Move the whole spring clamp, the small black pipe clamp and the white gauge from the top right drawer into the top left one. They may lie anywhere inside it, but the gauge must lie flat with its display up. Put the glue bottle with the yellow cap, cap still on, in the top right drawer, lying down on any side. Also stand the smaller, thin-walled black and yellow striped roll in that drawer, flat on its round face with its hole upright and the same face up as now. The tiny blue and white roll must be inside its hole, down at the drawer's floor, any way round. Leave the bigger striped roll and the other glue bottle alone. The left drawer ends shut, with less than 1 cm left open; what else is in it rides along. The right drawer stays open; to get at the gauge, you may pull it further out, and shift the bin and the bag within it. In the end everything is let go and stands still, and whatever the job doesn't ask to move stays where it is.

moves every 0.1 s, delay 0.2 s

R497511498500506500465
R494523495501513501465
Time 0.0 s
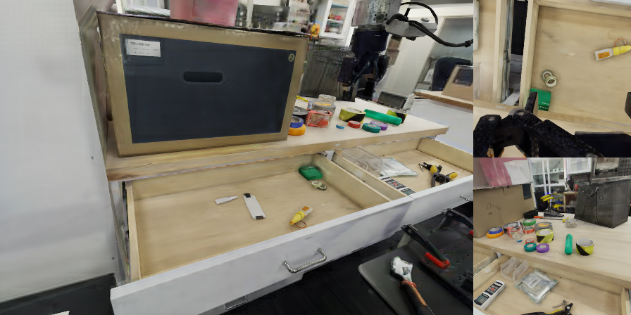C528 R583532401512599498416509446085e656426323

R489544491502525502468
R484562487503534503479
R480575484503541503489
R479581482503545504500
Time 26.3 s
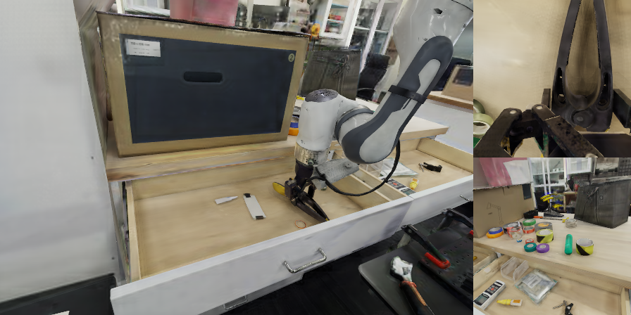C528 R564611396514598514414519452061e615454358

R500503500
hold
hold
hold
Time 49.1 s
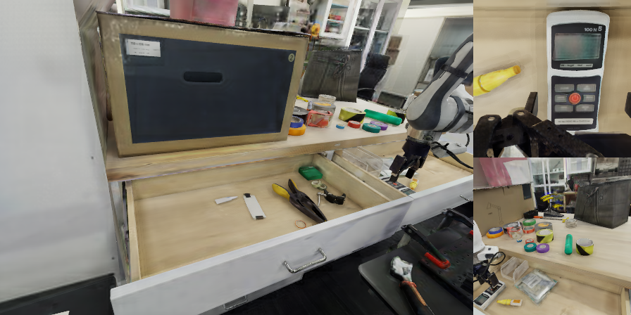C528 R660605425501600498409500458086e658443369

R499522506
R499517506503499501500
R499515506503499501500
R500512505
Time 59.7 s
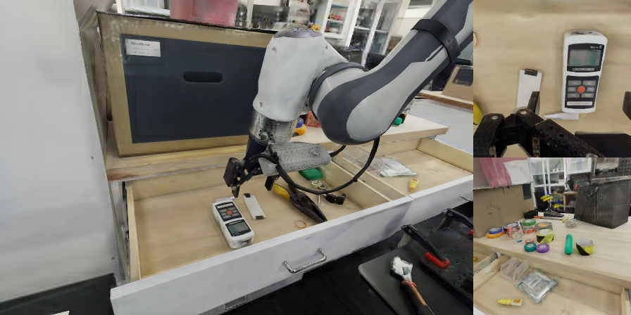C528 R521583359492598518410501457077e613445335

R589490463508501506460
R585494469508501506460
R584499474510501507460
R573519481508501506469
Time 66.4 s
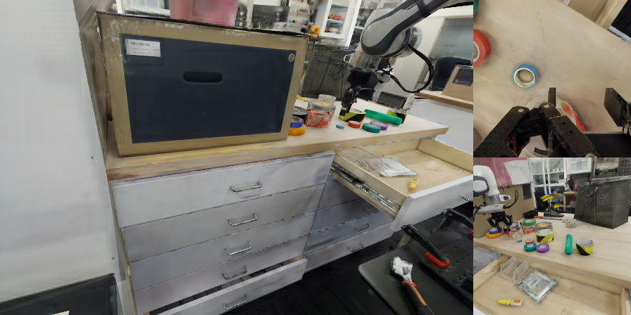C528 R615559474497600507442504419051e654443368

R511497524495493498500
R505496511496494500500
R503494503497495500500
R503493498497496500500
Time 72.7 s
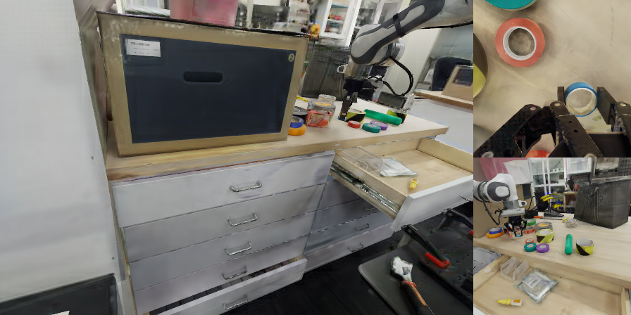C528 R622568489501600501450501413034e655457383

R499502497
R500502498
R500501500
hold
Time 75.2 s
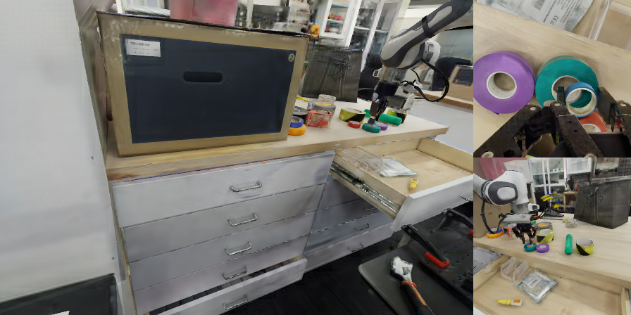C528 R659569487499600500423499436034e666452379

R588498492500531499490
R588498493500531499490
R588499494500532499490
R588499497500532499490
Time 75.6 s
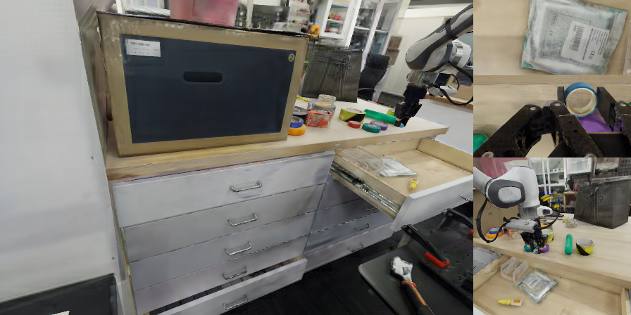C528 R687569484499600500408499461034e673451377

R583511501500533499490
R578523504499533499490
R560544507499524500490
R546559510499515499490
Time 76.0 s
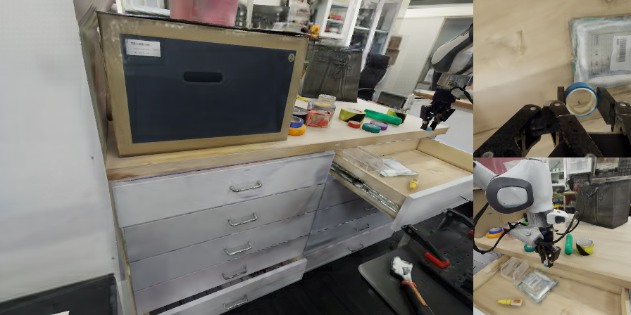C528 R714568479499600501400499492034e680452377

R527570513499508499490
R515575514499504499490
R508575515499503499490
R505573515
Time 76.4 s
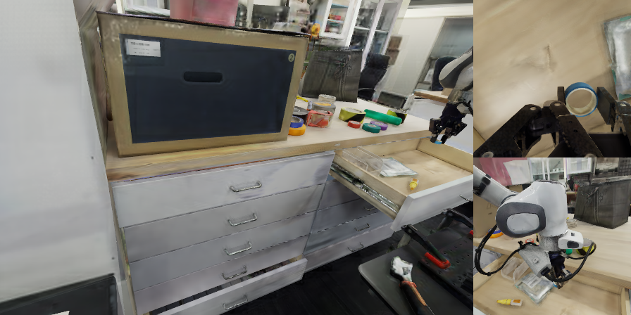C528 R727584478499600500400499506034e686461382

R504562515
R504552515
R503537514
R503527514
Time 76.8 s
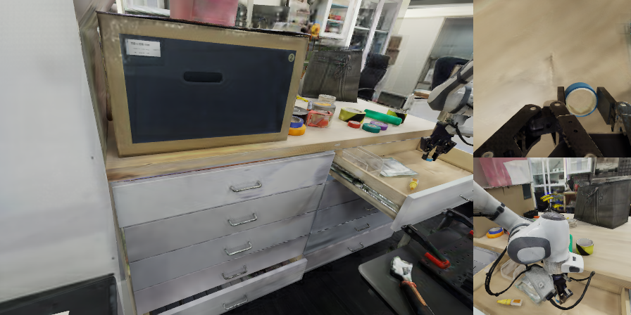C528 R728604478499600499400499507034e688472388

R503518514
R502514513
R502511512
R502510511
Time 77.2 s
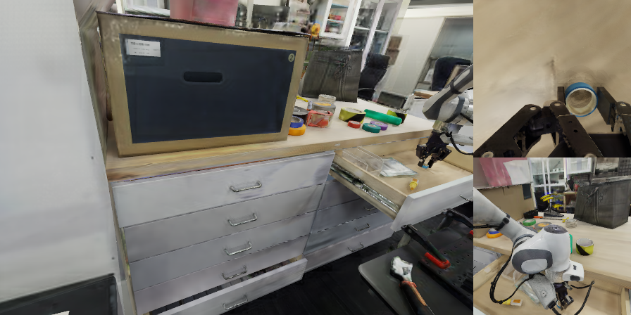C528 R728612479499600499400499507034e689478391

R502509510
R501507510
R501506510
R501505510
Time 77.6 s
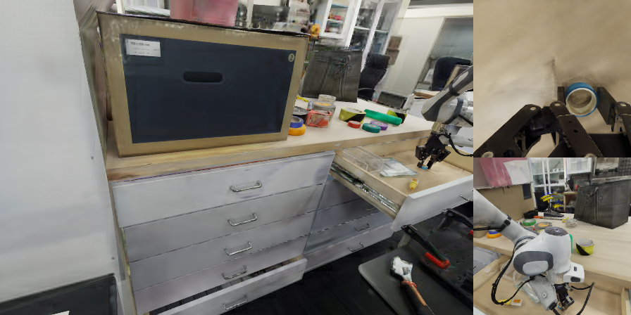C528 R728613479499600499400499507034e689479391

R501505510
R501505508
R501504506
R501502503
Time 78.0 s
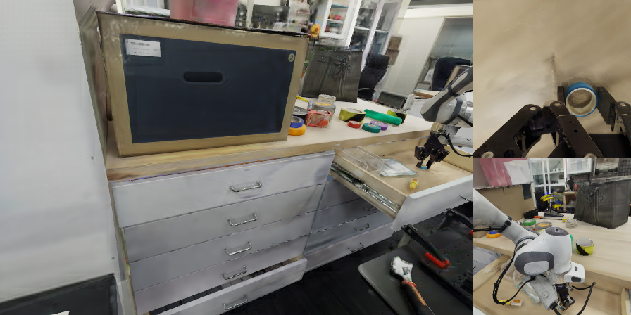C528 R728614480499600500400499508034e689481392

hold
R500500498
R499500496
R499500496
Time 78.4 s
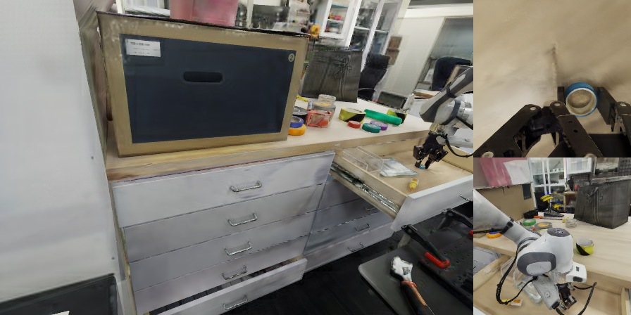C528 R729615482500600501400500509034e689482392

R499500496
R499500497
R499500497
R500500497
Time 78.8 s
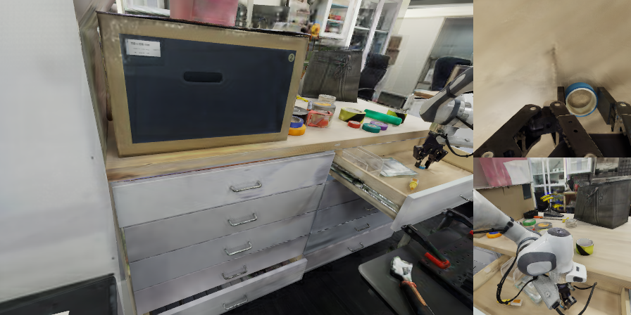C528 R729615482500600500400500509034e689483392

R500500497
R500500497
R500500497
R500500498
R500500498
R500500498
R500500498
R500500498
R500500498500499500517
R500500498500499500517
R500487498500499500517
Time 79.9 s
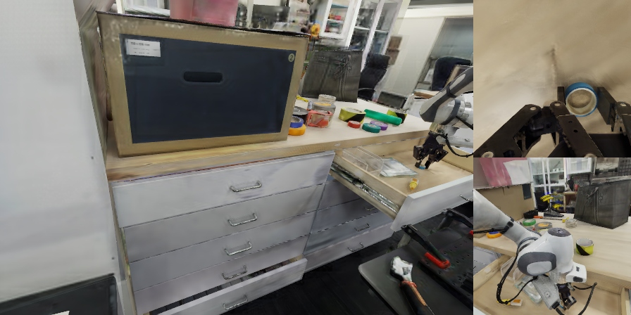C528 R729615482499600500400499509034e689483392

R501473500501499499509
R501447502
R501425502
R498408504
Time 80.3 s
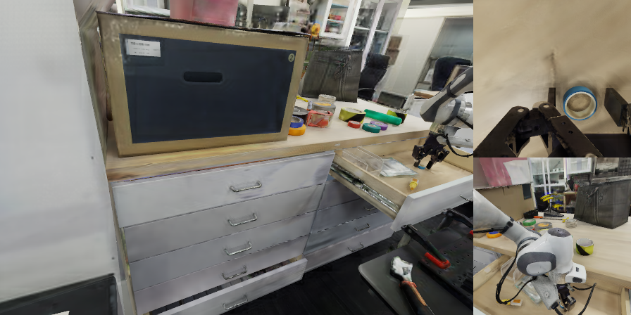C528 R728613481499600499400499509051e689481392

R495400505
R490400512506500498500
R485405519510500498500
R478414530514501497480
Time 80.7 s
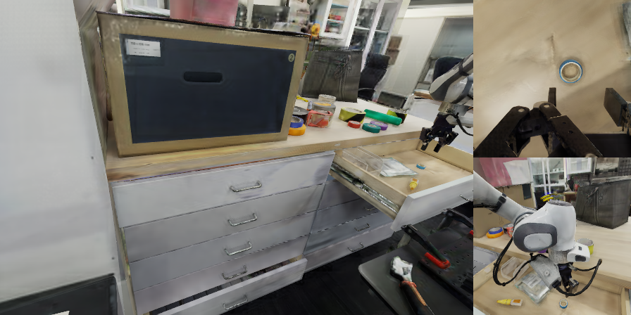C528 R729590484499600500400499508050e688469387

R472422538515501498480
R465436551517501498483
R461449564519501498494
R459466575519501498500
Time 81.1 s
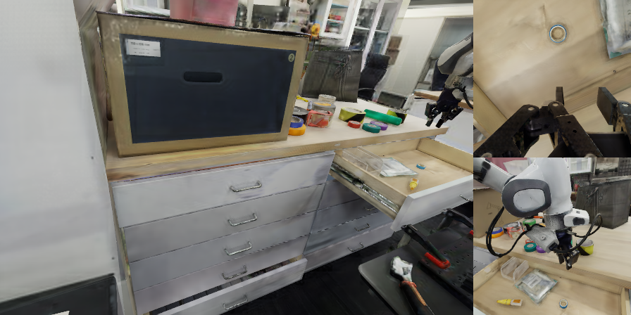C528 R724565493501599512400500508033e684458381

R459478584519501499500
R464487583518501499500
R469493581517501499500
R478496568514501499500
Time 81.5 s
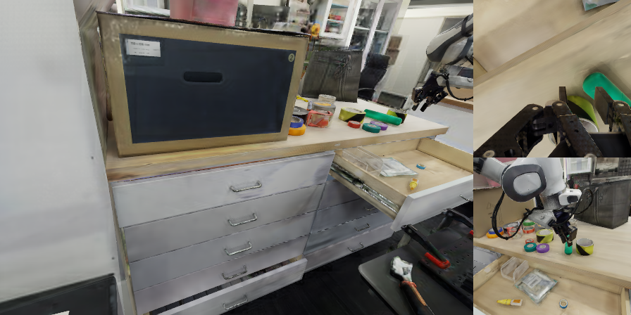C528 R711554509502596526400500507031e679458382

R484496558512501499500
R492494543509501500500
R497493532508501500500
R499492524507501500500
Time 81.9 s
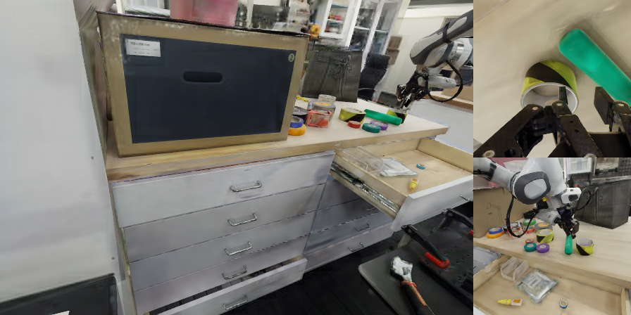C528 R704555523503594535400500507031e677466388

R499492520506501500500
R498492518505501500500
R498492517505501500500
R498494515504501500500
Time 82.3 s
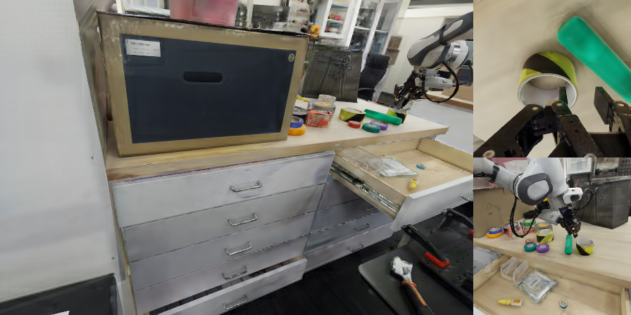C528 R704554526503593537400500508031e677468390

R497497510503500500500
R498499506
R499500502
hold
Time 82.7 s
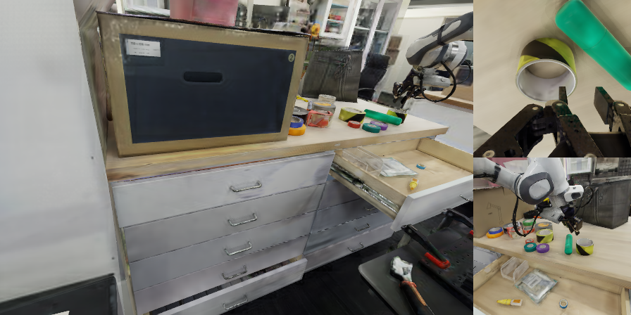C528 R704553530504592540400500508031e677470391

R501500498
R502499498
R501499498
R501499498
hold
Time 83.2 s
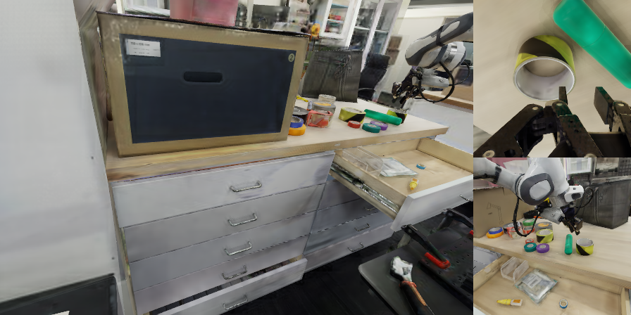C528 R703553531503591541400500509031e677471391

hold
hold
hold
hold
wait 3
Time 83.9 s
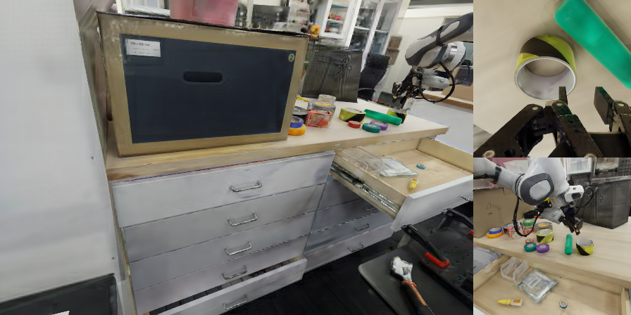C528 R704553531504591541400500508031e677471391

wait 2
R499507503
R498514508
R499521511
R499526514
R501529517
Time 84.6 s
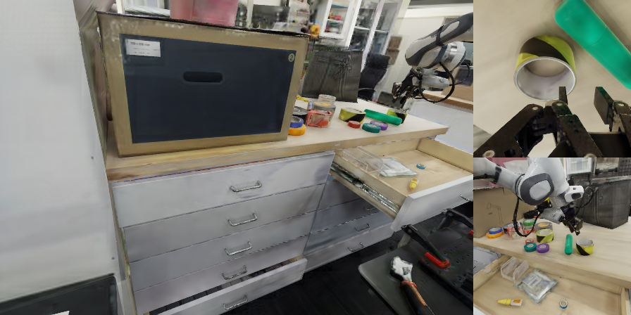C528 R703554531504591540400500508031e677471391

R502529519
R502528519
R502527520
R502524518
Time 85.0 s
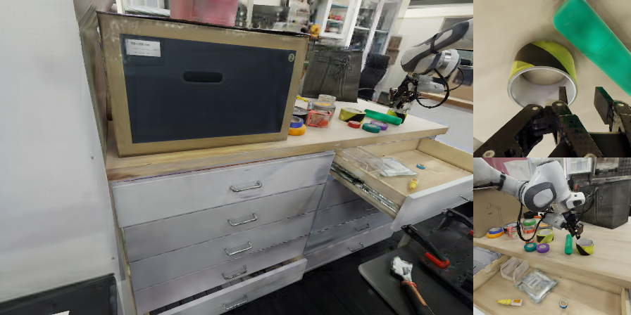C528 R703560533503592540400500508031e677477394

R502520516
R502516513
R502513511
R502510509
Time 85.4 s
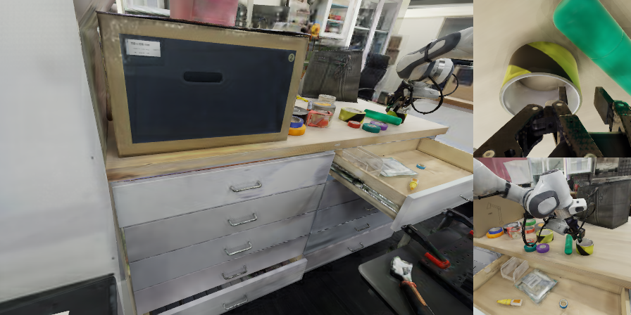C528 R703566536504591540400501507031e677484396

R502509508
R502507506
R502506505
R502506504
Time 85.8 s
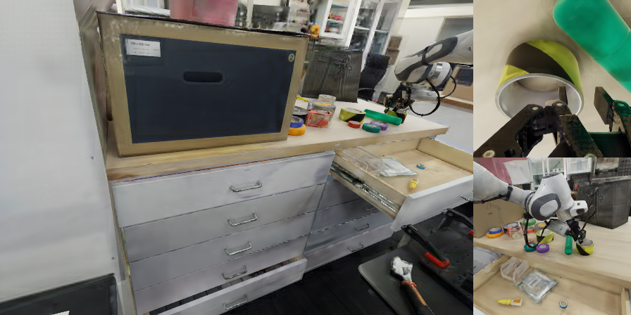C528 R703568538504591541400501507031e677487397

R502505504
R502505503
R502504504
R502502503500502501470
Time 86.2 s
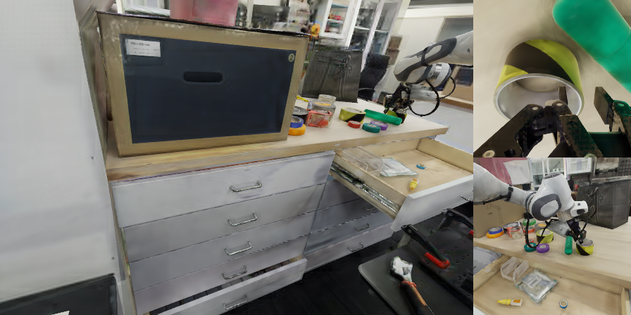C528 R703569538503591540400501507031e677489397

R502501502501502501470
R502499501501502501473
R502499500500501500483
R501498500500500500492
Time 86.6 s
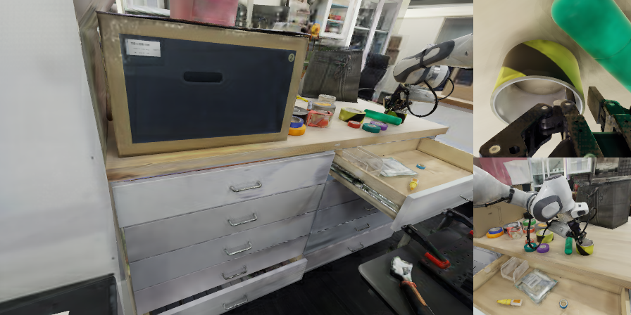C528 R703570539503592540400500508013e677491398

R500499500500500500492
R500489498500500500492
R500480497
R501467495
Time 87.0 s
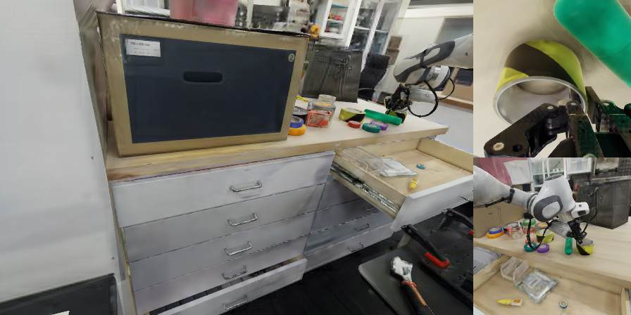C528 R704570539504591540400500509009e678491398

R501457492
R501459490
R500465488
R500479488
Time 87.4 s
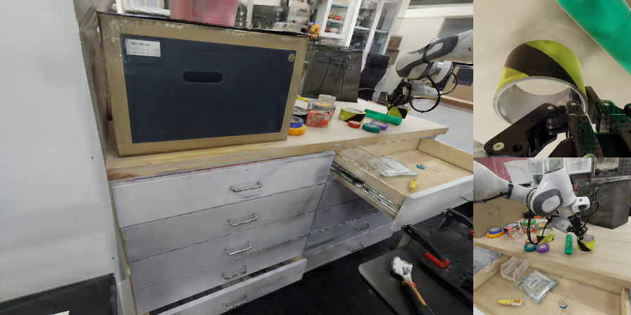C528 R704562540504591542400500509009e678489397

R499491488
R498499488
R498501489
R498500489
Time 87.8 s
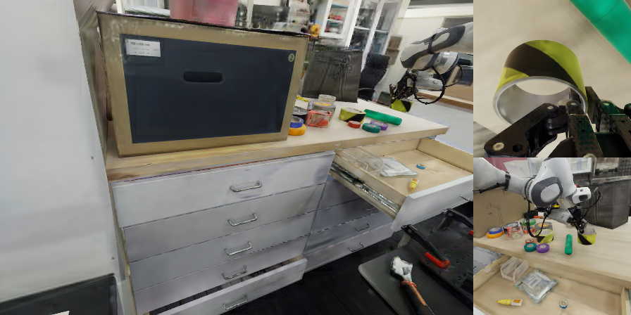C528 R705555540504591542400500509009e678485396

R498500490
R498503490
R498508491
R498511493
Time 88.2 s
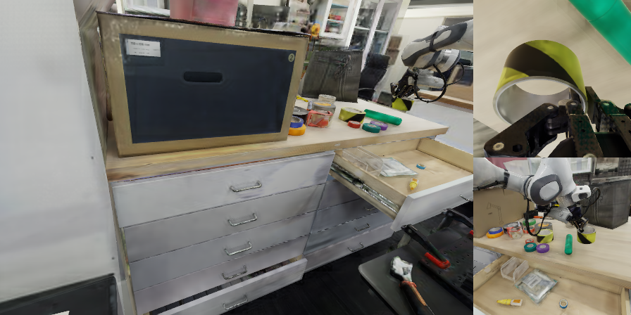C528 R705553539504591542400500509009e678483396

R498510497
R499507500
R500502503
R501499504
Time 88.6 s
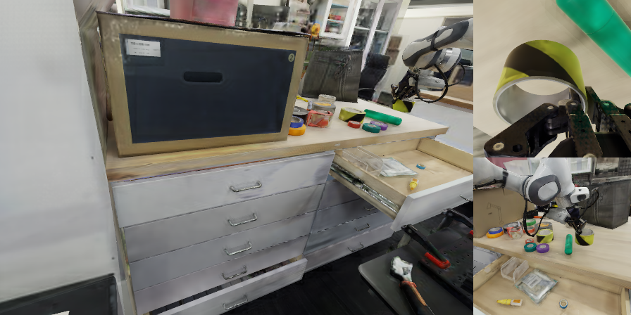C528 R704555536503592539400499509009e678481395

R501498504
R501499504
R501499503
R501500503
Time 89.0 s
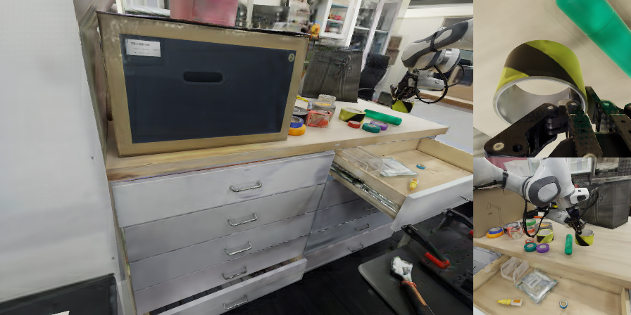C528 R704556536503592540400500509009e678481395

R500500502
R500500502
R500500502
R500500502
R500500502
R500500502
hold
R500502501
R500502501
R500502501
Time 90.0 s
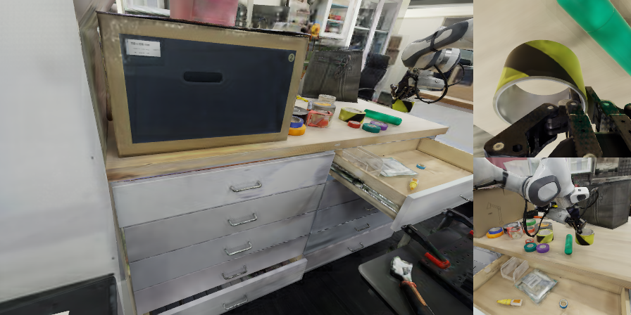C528 R704555537504591540400500509009e678481395

hold
R504501489
R507500477
R513500453
R517499430
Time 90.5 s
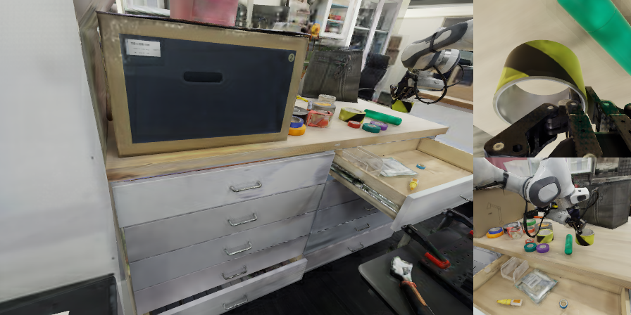C528 R705556537504591541400500508009e678480395

R519500409
R517500394498500502492
R513505386498500503492
R510510383498500504492
